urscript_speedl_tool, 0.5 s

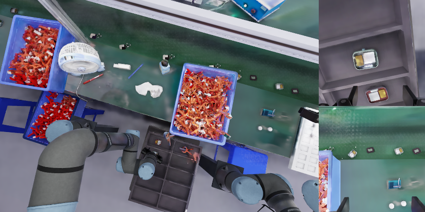R 572 586 64, 12 88 46, 96 2 -29, 88. L -41 1101 -147, 7 98 17, -87 -2 49, 67. Camera 1008, 0 99 15, 100 0 0

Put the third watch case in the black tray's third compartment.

speedl(in_tool([0.000, 0.000, 0.000, 0.00, 0.00, 0.00]), a=5) # right
rq_move(0) # right
speedl(in_tool([-0.158, 0.114, -0.099, -0.11, 0.13, -0.62]), a=5) # left
rq_move(58) # left
